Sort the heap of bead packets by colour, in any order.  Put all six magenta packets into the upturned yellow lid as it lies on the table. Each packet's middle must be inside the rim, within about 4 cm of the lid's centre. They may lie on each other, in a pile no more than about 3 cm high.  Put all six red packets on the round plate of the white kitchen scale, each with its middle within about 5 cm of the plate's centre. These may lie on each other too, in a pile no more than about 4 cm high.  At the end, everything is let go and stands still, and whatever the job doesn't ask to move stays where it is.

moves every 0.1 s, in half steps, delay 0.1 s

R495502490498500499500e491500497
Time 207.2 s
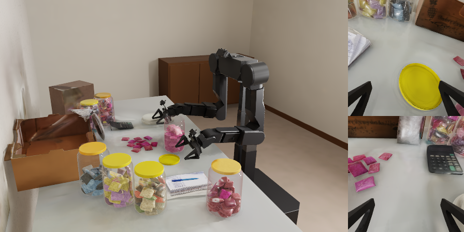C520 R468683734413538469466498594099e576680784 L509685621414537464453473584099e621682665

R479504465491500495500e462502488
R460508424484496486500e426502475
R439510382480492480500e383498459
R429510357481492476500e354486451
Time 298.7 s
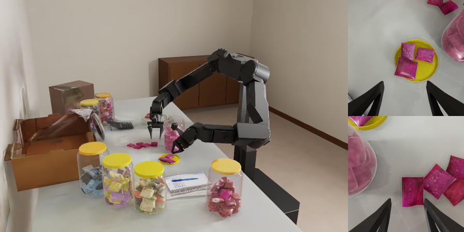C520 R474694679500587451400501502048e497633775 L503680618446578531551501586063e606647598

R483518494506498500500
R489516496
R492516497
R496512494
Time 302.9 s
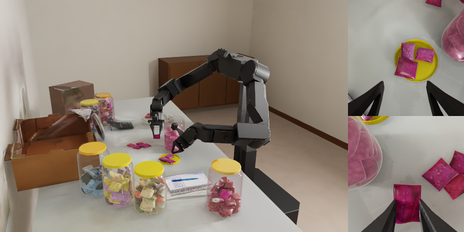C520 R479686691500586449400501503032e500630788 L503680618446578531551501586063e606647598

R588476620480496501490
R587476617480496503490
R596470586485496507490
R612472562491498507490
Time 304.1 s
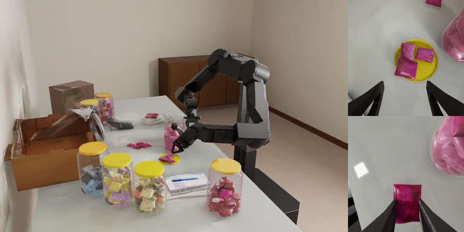C520 R531687683501588453400502501032e511651784 L503680618446578531551501586063e606647598

R508524467e492502457
R494534487e493496485
R485532501
R480524501
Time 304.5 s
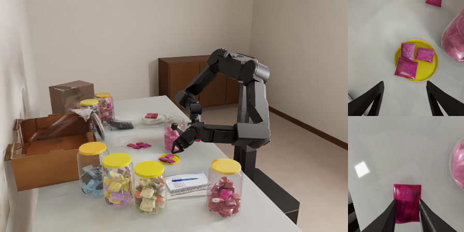C520 R534694678502589454400502501032e512654776 L503680618446578531551501586063e606647598

R484518503
R488516504
R486510503
R484508503
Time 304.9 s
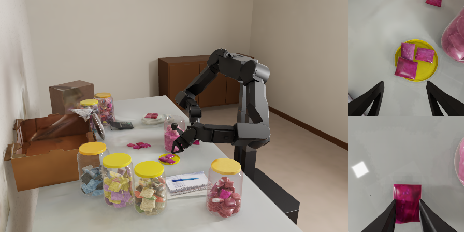C520 R534698678502589454400502501032e512654776 L503680618446578531551501586063e606647598

R486504503
R488502504
R489498502
R487494502
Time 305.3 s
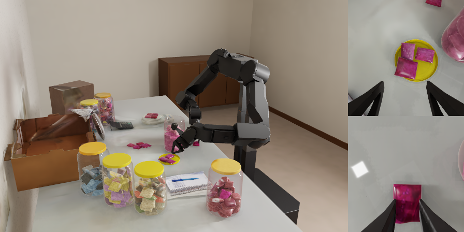C520 R534700678501589454400502501032e513655776 L503680618446578531551501586063e606647598

R487494502
R487494502
R487492502
R489492502
R489492500
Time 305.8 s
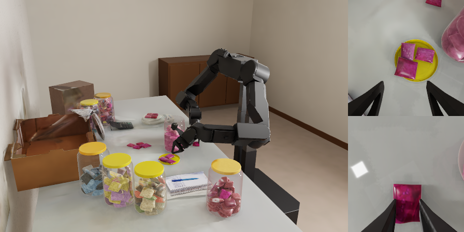C520 R534700678501589454400502501032e513655776 L503680618446578531551501586063e606647598

R490496503
R490496503
R491496501
R494496500
R496498499
hold
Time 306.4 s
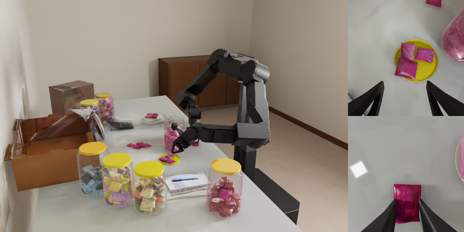C520 R533700679500589454400501501032e512654776 L503680618446578531551501586063e606647598

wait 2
R500500500500500500522
R500500500500500500522
R500500500500500500517
hold
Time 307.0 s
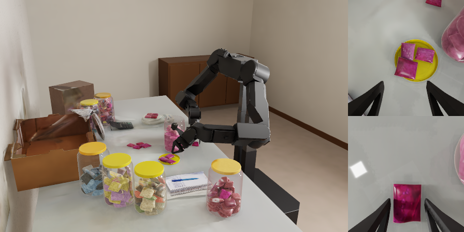C520 R533700679500589454400501501052e512654776 L503680618446578531551501586063e606647598

hold
hold
hold
R500470500 L530500522500494500520
R500440500 L559502543500486500520
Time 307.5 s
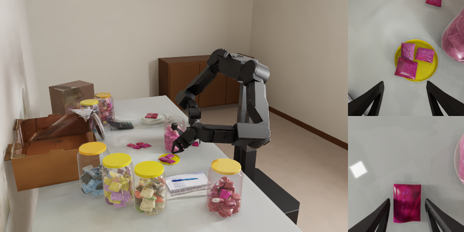C520 R532699679500590456400501502052e512653778 L504680617444578529547501588071e610648599

R480416527492508499492 L603506580500484500512
R458412557485516499492 L619502599499482502500
R431446602485526501494 L614492618499482504500
R422472614483530500500 L599486630500480506500
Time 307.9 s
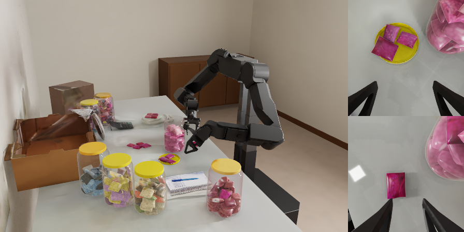C520 R519684692490585448401498515044e512646793 L528684633443580515528502596082e629657611

R421494622485532499500 L568482659505480510500
R426504622488532498500 L551484674508480507500
R404502595492538499500 L526490684512482507500
R384502573494544500500 L512492688512482507500
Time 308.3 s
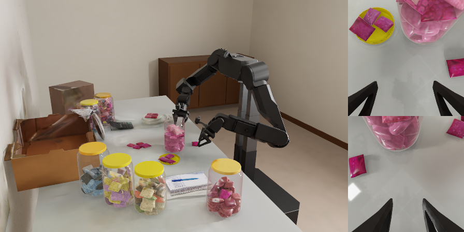C520 R503682712478580445407498536044e515639811 L536683655438578503511505599082e638668630

R374504507499548496500 L504504663511486504500
R370514472509548493500 L499510642514490503500
R384504404503538491500e434532367 L492522576506494500500
R392492375503534491500e426522341 L486538544508502496500
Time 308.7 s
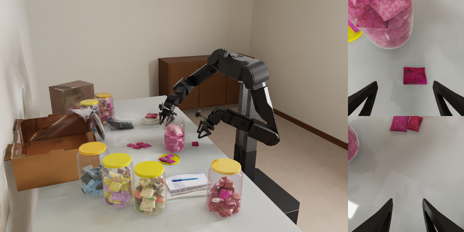C520 R475682706462583458425500566044e510638800 L536685678436577499500501600082e636678654

R402504379509530486500 L490528516
R412516380510528484500 L496514511
R422524399509526486500 L494500511
R431524415509522488500 L494498511
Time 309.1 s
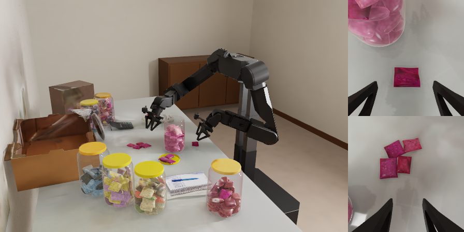C520 R459681687461587468437501578044e501639777 L535688679437578500501501600082e636678657

R460540451507514492500 L497498509
R481548476505506493500 L497498509
R502540490502500494500 L497500509
R509526493 L497500508
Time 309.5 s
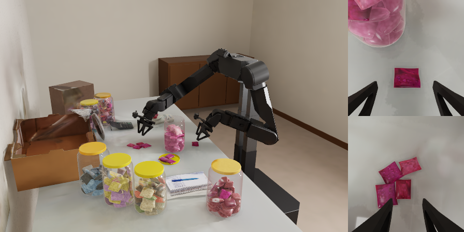C520 R450686682461588474443499582044e498637765 L535688679437578500501501600082e636678657

R519514483498498495500 L500500506
R519512483498498495500 L501500504
R519512483498498495500 L501500504
R519512483498498495500
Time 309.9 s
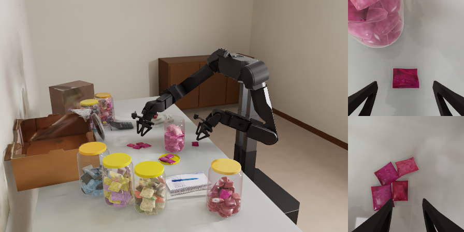C520 R450686682461588474443499582044e499638765 L535688679437578500502501600082e636678657

R517512487
R512512496
R506508500
hold
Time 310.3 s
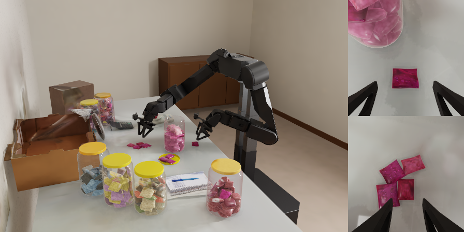C520 R453688680463589473442501582044e499638764 L535688679437578501502501600082e636678657

hold
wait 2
R496500488499484502509
R492500476497468503509
R478496473495456507506
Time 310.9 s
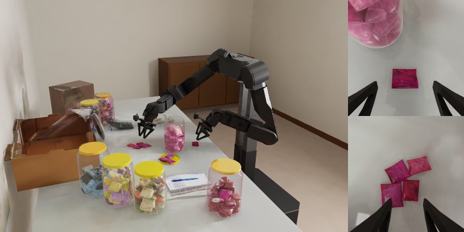C520 R455689676467588466432503573051e498637763 L535688680437578501502500600082e635678657

R465490472494450511500
R456486482496458511500
R458492493499468508500
R467498497501478504500
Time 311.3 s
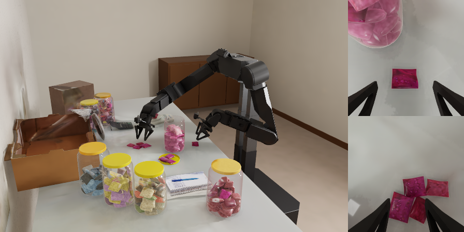C520 R452689669477584451411502545051e496633762 L535688680437578501502500600082e635678657

R477494494501484504500
R486490493499492504500
R486488497
R489490500
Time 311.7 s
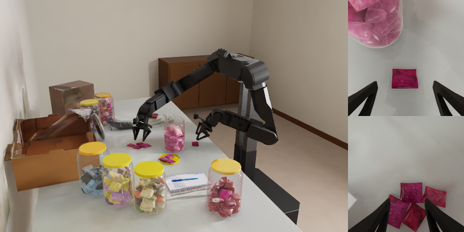C520 R450689669480584449408502538051e495630760 L535688680437578501502500600082e635678657

R492488499
R492488497
R492488497
R492488497
R494492498
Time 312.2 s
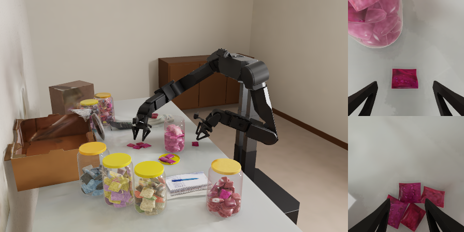C520 R449688668480584449408501538051e494630760 L535688680437578501502500600082e635678657

hold
hold
hold
R496514494 L497514497
R492530486500498500500 L495528496500496500500
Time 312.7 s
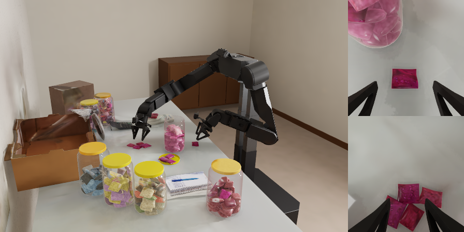C520 R449689667480583448407501538051e495629758 L534689679436577500501501600082e635678657

R491536488 L496538494
R489534494504498501500 L499538496
R487528500 L500534494
R487526502 L500532494
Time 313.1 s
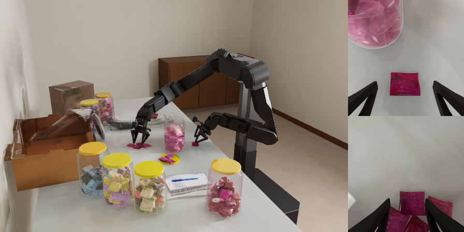C520 R448695665481583448407502536051e495630753 L532695680436577500501501600082e635678657

R491522501 L498526493
R494520500 L498524493
R494516500 L498518493
R495514502 L498516493
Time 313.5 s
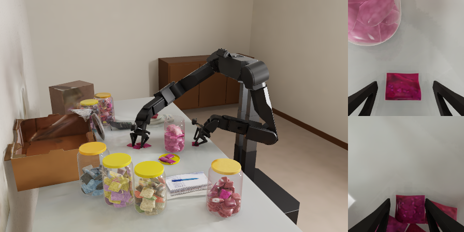C520 R447699664481583448407502536051e496630750 L532698680436577500501501600082e636678657

R495510502 L498512493
R497508503 L501510492
R497508503 L501508492
R497506501 L499506491
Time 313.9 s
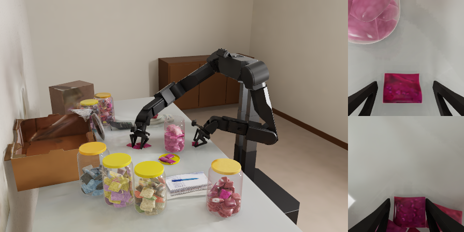C520 R447700664481583448407501537051e496630748 L532700680436577500501501600082e636678657

R499506502 L501504492
R501506503 L501504492
R501510504 L501506492
R501512503 L501510492
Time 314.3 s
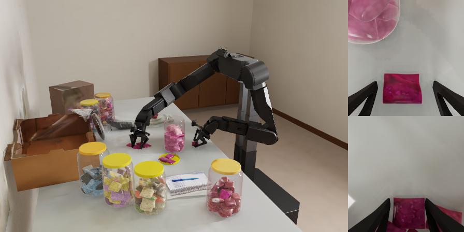C520 R447700664480583448407501536051e496630748 L532700680436577501501500600082e636678657

R501512504503502499492 L501508492500498500492
R502510505503502499492 L502508490499498497492
R503508503501500498485 L503508491499498497485
R504506501500498500485 L503508491499498497485
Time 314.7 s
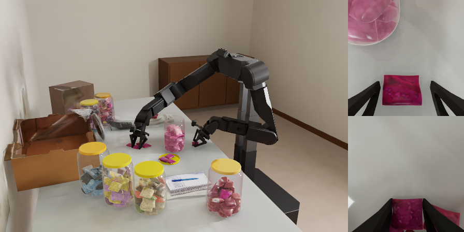C520 R446700664480583448407501537038e496629747 L531700680435576501501500600066e636678657

R504506501500500500485 L503508491499498497485
R504506501503500499485 L503508491499498497485
R506506502501500498485 L503508491499498497485
R504506501500500500492 L505504493499498497485
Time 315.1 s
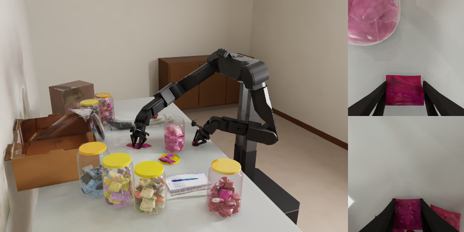C520 R446700664480583448407501537035e496629747 L531700680436577500501500600044e635678657

R504506501500500500492 L505502493499498497485
R504506501500500500492 L504502495498498499485
R503506503 L503502497498498499492
R503506503 L505502498500500500492
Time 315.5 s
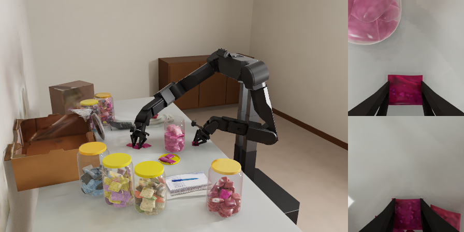C520 R446700664480583448407500537035e496629747 L531700680436577500500500600043e635678657

R503506503 L504502499500500500492
R502508505 L503502497
R502508505 L505502498
R502506505 L503502497
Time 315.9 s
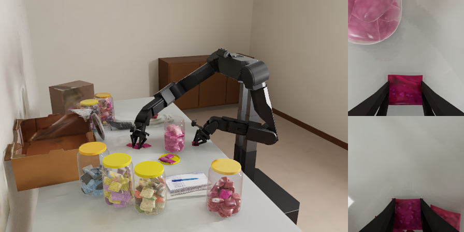C520 R446700664480583448407500537035e496629747 L531700680436577500500500600043e636678657

R502506505 L503502499
R502506505
R502506505
R503506503
R503506503
R503506503
R503506503
R503506503
R502506505
R502470505 L502476501
R503434503 L502450501
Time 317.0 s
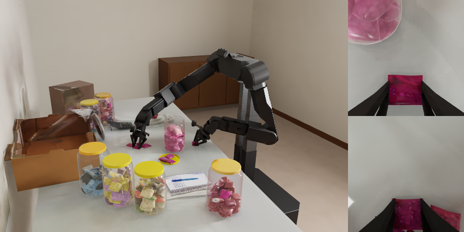C520 R448699664481585451407500537035e495630753 L533700680439579500500500600043e636678657

R513408539493496502490 L498414482500504506490
R517392570485494505490 L491384467500506517490
R536420611483490506490 L495398426499512525490
R555454622483488506490 L504426391497518531490
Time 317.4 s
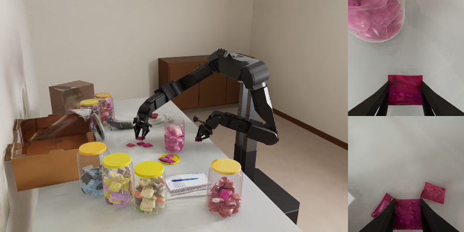C520 R453687681481582446406500534035e497631775 L536687673435575508507495600043e640673646

R567472625483488505490 L515458361490518526490
R566470622483488505490 L519470366494520523490
R565466620483488506490 L498480378496524518490
R568470623485488505490 L478490375492524510490
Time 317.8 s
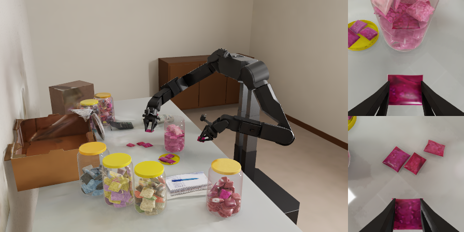C520 R465687704483576438404501528035e505631801 L539683653428566519522496597043e644661623

R594476598490486505490 L428490393491524501490
R610476577492484504490 L394486412489524496490
R633474510497480503490 L369482450491522495490
R634476466503482503490 L378496479492522486490
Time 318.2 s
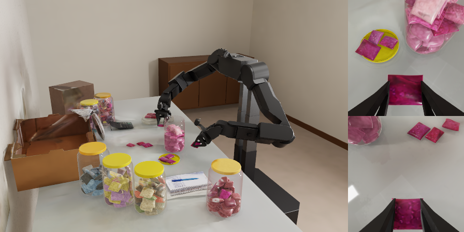C520 R485687721487575435402501520035e514629818 L523681636434570527538500593043e632653607

R632470412500480500490 L391504496494520487490
R631476386503480497490 L397502503496516492490
R619478371503482499490 L422514510498514493490
R615478372503482499490 L435522508498512493490
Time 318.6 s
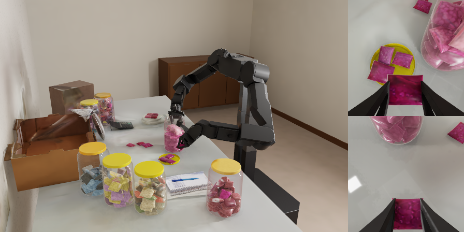C520 R511686701494581441401500511035e514639807 L505684633444577530548501588043e610652603

R606488383504484499490 L460530511499508496490
R598490389503486499490 L474532512
R579498412503490499490 L489530513
R563506427503490499490 L494530517
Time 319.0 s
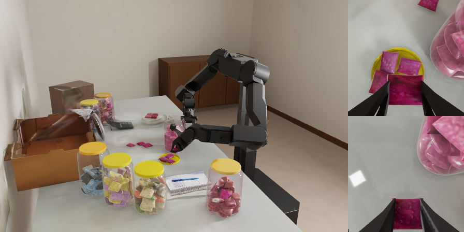C520 R530686683499583444400501503035e512650788 L501689631445578530548500588043e604653603

R532524459502494501490e498514446 L495526519
R507538475 L494522521
R493542495 L492516521
R490538498 L492512521
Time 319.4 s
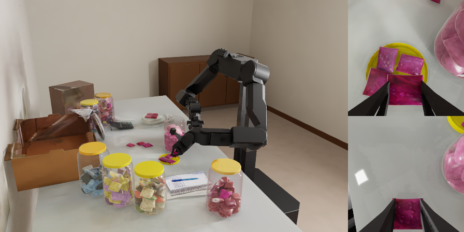C520 R533692679500583444400501501035e513654781 L501693632445578530548500588043e604654604

R491526497 L493510519
R489520496 L493510519
R489514496 L492508521
R491512497 L492506521
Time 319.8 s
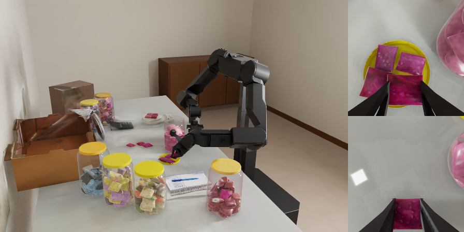C520 R533698679500583445400501502035e514655781 L501695631445578530548500588043e604654605

R493508495 L492502521499506502490
R491506495 L492500521
R491502495 L492498521499506502490
R491498495 L492498521499506502490
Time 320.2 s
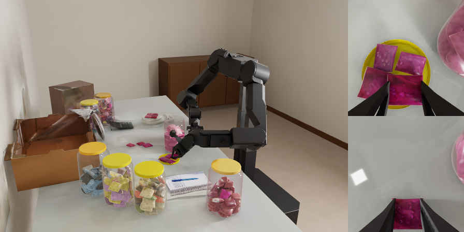C520 R533699679500583445400501502035e515655781 L501696631445578530548500588043e604654605

R491496495 L492498521
R492494493 L491494514
R491494495 L493494506
R492494493 L493492502
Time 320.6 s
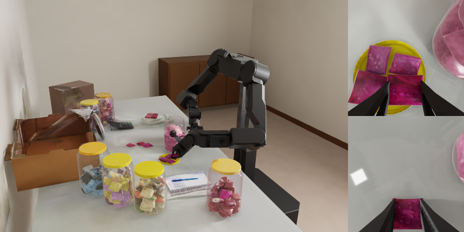C520 R533700679500583445400501502035e515656781 L501697634446578532550500586043e603655605

R494496493 L496492501
R495496496 L497496501
R494496498
R494496498
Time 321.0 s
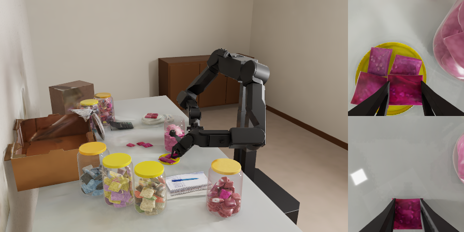C520 R533699679500583445400501501035e515655781 L501696634446578532550500586043e603654605

R494498498
hold
hold
hold
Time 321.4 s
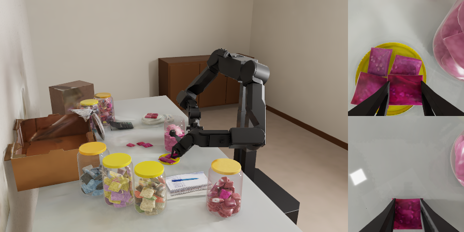C520 R533699679500583445400501502035e514655781 L501696634446578532550500586043e603654605

hold
R500498500500500500522 L500500500500500500514
R500498500501500498522 L500500500500500500513
R500498500501500498516 L500500500500500500510
hold
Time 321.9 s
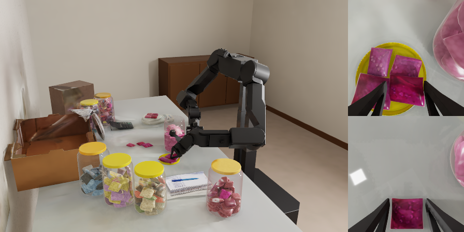C520 R532699678500583445400500501054e514655781 L501696634446578532550500586055e603654605

hold
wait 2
R502472501 L500470500
R502444501 L500440500
R475416521491504501519 L535412504505494510515
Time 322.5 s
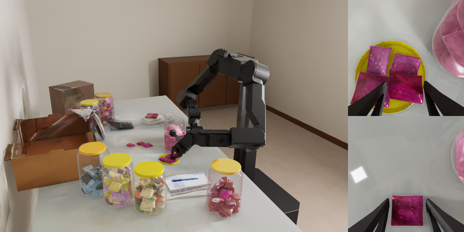C520 R533694679501584446400502501058e513652785 L501691636447578532551499586057e609654605

R449408545486508503519 L575406500506486517515
R411444593488516504512 L634442494508480520509
R392474614488522504500 L657478502508478520500
R387492623490524505500 L657492530505474515500
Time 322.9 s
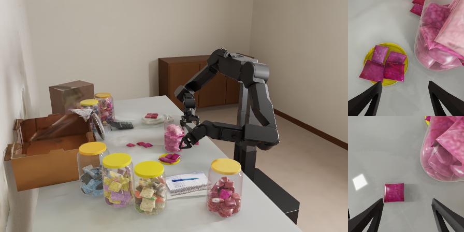C520 R519684691495579439400501510073e512645797 L521683637434569529539498592069e626654607

R395496619488522504500 L643488550502470513500
R390508609493526502500 L593480602501472504500
R376516602497528501500 L551482640503472492500
R357512560499530502500 L493468670508478496500
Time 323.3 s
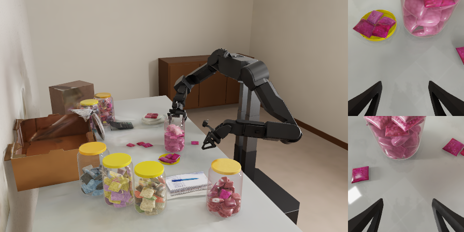C520 R496682710484572432403502525073e514633814 L541684653431572506513505599069e646662629

R345512533506534500500 L486482672509482488500
R346502478508532501500 L474496646510484489500
R360494434509528499500 L471502619510488491500
R382496404508522495500 L480526561505494491500
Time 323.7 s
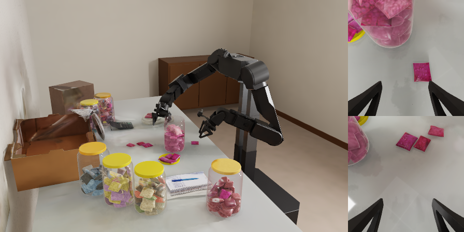C520 R469683704473576441410500543073e507632804 L537683679435576500502501600069e638677653

R386500403511522493500 L480542527504500495500
R389506406513522494500 L491536495
R393508408514522492500 L500522494
R410520427512518491500 L504510495
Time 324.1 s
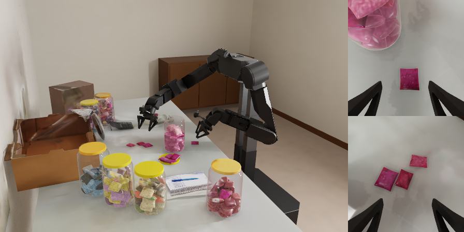C520 R451681685469581450415501553073e499633782 L535686681436577500502501600069e635679659

R421524441511516493500 L504508495
R447542476508512496500 L504508495
R470548493505508498500 L504508495
R487538512505504498500 L503506492
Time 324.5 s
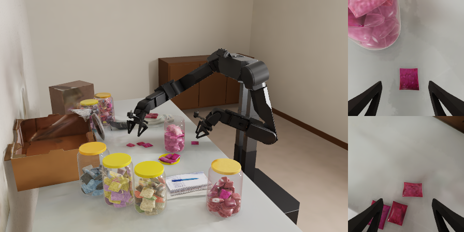C520 R441685675468583454419501558073e495630764 L535687681436577501502500600069e635679659

R493524512 L502504494
R500512506 L503502497e504500506
R502510505
R503510503
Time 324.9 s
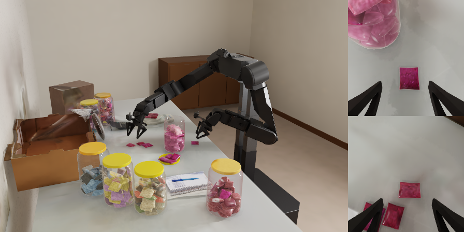C520 R440687676468583455419501559073e495630763 L535687681436577501502501600069e635678658

R503510503
R503508503
R501504503
R501504503
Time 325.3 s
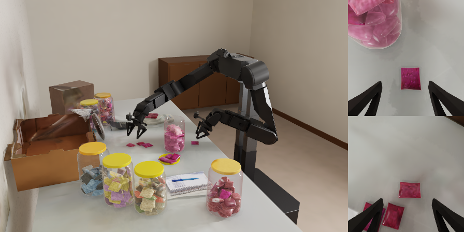C520 R440687676468583455419501559073e495630763 L535687680436577500502501600069e636678658

R501504503
R501504503
hold
hold
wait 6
